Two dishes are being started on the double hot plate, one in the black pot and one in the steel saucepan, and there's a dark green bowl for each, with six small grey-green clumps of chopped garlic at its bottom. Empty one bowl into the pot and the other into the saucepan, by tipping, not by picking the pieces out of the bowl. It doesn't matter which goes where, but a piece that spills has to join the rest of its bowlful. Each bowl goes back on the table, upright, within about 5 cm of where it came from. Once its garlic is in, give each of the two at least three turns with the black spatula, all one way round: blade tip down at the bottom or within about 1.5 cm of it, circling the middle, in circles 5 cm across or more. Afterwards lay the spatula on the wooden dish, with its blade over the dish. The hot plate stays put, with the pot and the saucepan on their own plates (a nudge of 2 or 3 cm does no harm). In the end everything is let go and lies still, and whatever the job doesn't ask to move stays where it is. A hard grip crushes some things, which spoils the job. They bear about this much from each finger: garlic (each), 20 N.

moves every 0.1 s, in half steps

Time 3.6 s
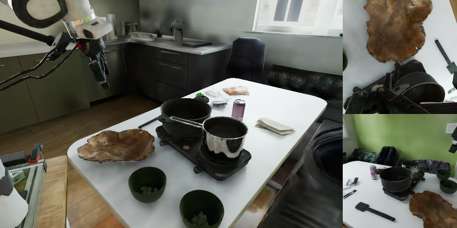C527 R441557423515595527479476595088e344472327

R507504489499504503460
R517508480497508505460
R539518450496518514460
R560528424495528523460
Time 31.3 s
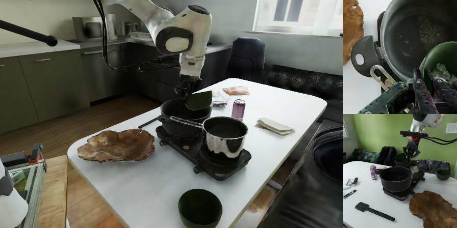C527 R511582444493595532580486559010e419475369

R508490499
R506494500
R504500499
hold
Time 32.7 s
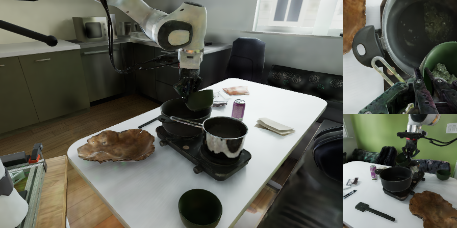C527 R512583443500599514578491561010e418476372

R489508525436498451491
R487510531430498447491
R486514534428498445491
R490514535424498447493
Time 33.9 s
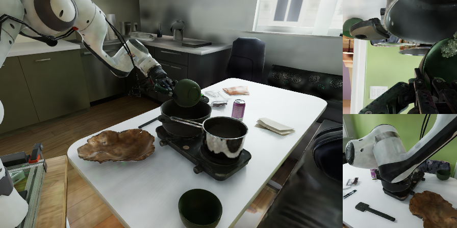C527 R503583454559540430575504566008e405504411

R507504517470500486493
R506504513479500492493
R504504511482498495493
R504504507490498503493
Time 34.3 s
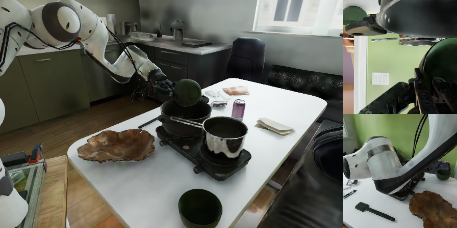C527 R503583456561530426576503564008e404511415

R503504503496496508493
R505504494507496515493
R506504487515498520493
R505506471534496533493
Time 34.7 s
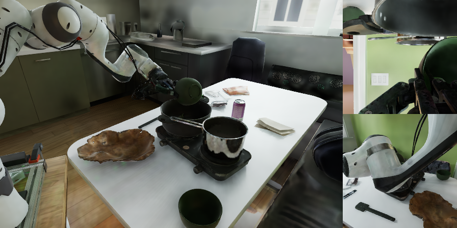C527 R505582457561532427576502565008e405509414

R502506453550496545493
R488500422568496556493
R469490397581496562493
R443484373588492566493
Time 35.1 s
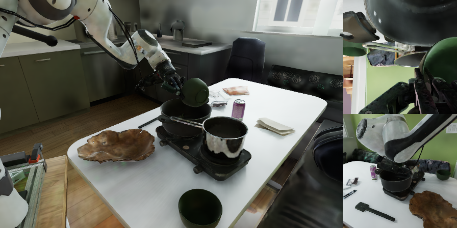C527 R511581449550564442578496563008e409492400

R420482360592490565493
R396490351591488561493
R378500348591488555493
R366518350588486552493
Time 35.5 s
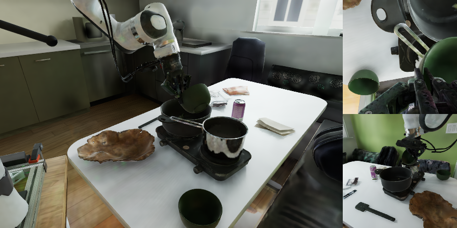C527 R505579428526594478580492560008e405471371

R363530353585486549493
R366546356581488543493
R373556358579490538493
R379572364574492533493
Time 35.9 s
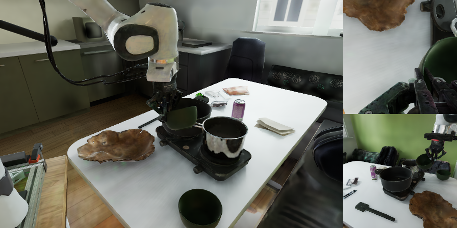C527 R490586405500599517581490558008e397463351

R385584369570492530493
R390600378565494527493
R391612383562494529493
R404626396555496527493
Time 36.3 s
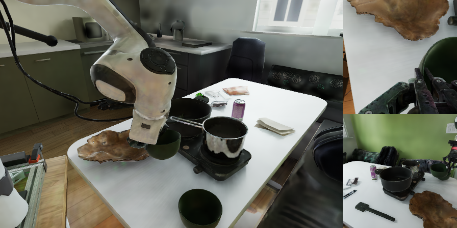C527 R474600385482586548582486555008e399464346

R419642404548496525493
R443642426533498517493
R461640443521496512493
R481616468511496507493
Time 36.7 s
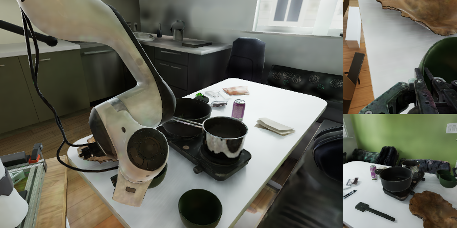C527 R465617374474573563584484553008e416471356

R491594486508496504493
R497566497
R498544501
R498522501
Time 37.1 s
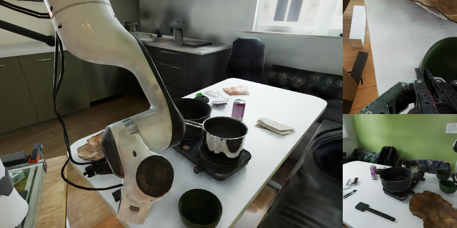C527 R464627373470572562582486555008e426479364

R498510501506504498493
R497506499504504499493
R493504498504504499493
R493504498504504499493
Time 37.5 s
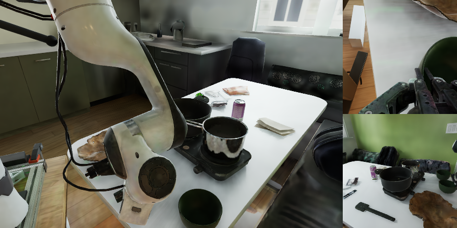C527 R465628373471572563582486555008e427479364

R491504499504504499493
R491504499
R491504499
R491504499
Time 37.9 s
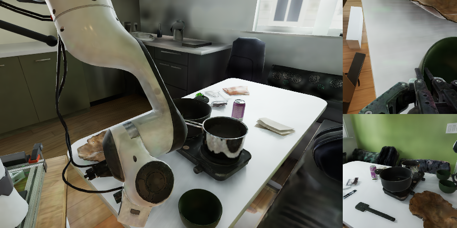C527 R465628373472571564583484554008e428479363

R491504499
R491504499
R491504499
R491504499
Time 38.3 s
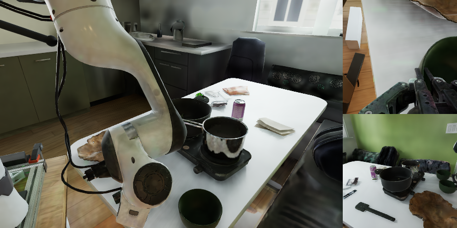C527 R464628373472571565583484553008e428479363

R494502500
R496502499
hold
hold
hold
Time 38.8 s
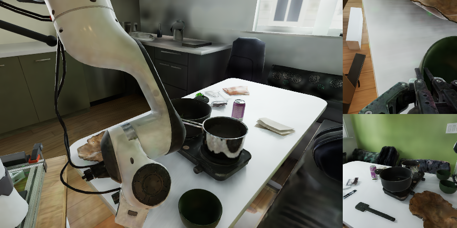C527 R464628373472571565583484553008e428479363

R500500500498500501529
R500500500498500501529
R500500500497500499527
R503500497497500499519
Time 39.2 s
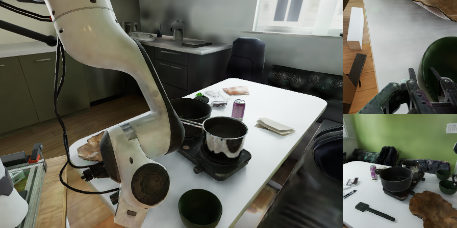C527 R463629373472571564583485554030e428479363

R506496498499500498510
R506494500
R506494500
R506494500
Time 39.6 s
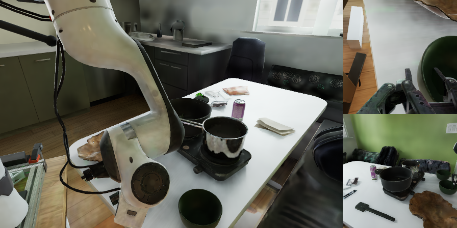C527 R463629373472571564583484554036e428479363

R504496499
hold
hold
hold
hold
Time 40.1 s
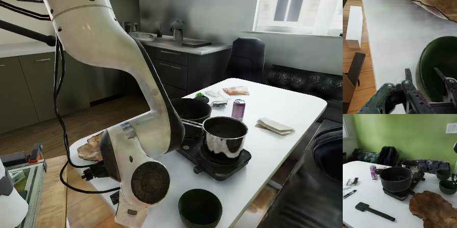C527 R464628373473571564583484553036e427479363

R499494498
R499488498
R500468500498498501500
R499448503498496501500
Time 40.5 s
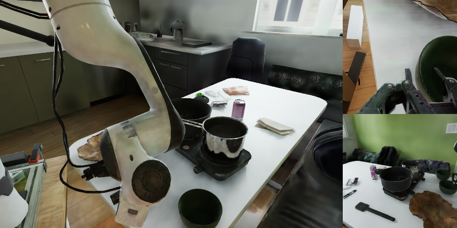C527 R464627372472572564582484554036e425478362

R494420527491484497500
R487400552485474492500
R482396596479460486510
R479400633474450479510
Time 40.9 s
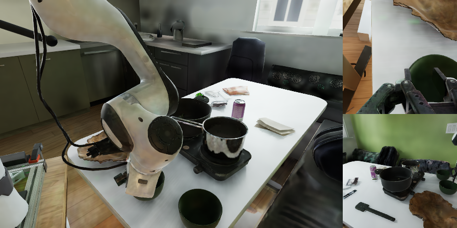C527 R464615378466578552572487568042e414470358

R480420655473444473508
R481440665473440469500
R483462665475438468500
R490480659475438466500
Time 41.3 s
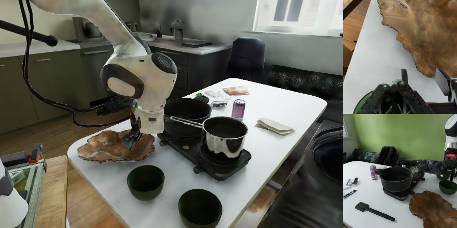C527 R462604404467590530545487589046e401465356

R499492656478438465500
R506500656480438464500
R511510658484436463500
R514518661484436463500
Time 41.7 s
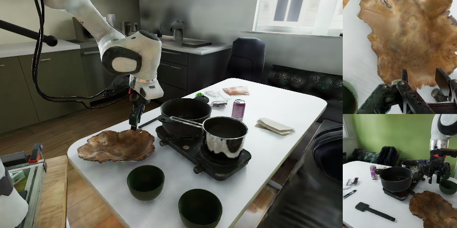C527 R461601428480597514511489599046e399466363

R517528665488436462500
R517534667490436461500
R518542668494436462500
R519546670497436463500
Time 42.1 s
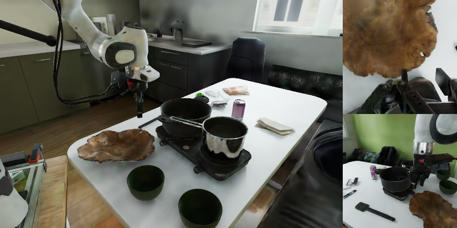C527 R462601453498600508477492597046e399470375

R519552672501436464500
R520556674503434463500
R522564674506432465500
R522572674508432466500
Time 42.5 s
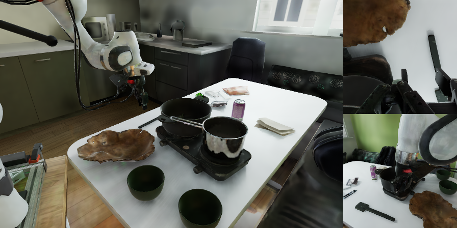C527 R462605478515598515447495584046e400477388

R521584657510438472500
R522592640509446476500
R521592598505462484500
R521586567501474489500
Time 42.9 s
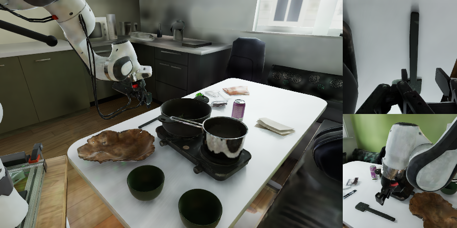C527 R463613497522594526428498569046e402486399

R520566538498484494500
R515546520497490499500
R510530512496492499500
R507524508496494501500
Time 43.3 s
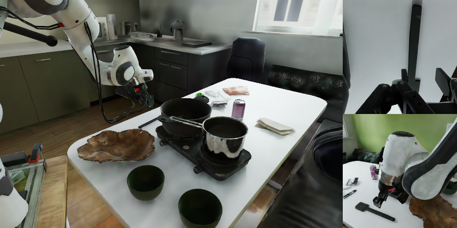C527 R465617500523593527426499567046e403491403

R504524505496494501500
R503526503494494502500
R503526501494496502500
R503522501
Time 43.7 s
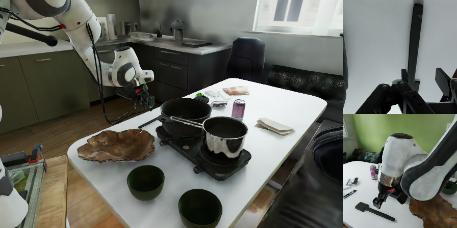C527 R466619501523594527424500565046e404492403

R502512499
R500504500
hold
R497494499
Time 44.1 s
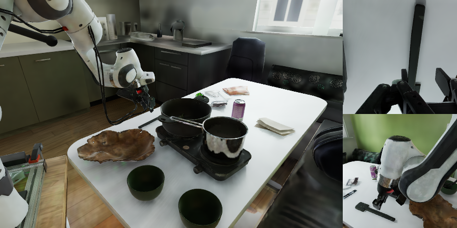C527 R466621501522594526424500565046e405493404

R497496497
R497496497
R496498495
R496496495
R496496495
R496496495
R496496495
R496498495
R496498495
R496498495
R496498495
R499498496
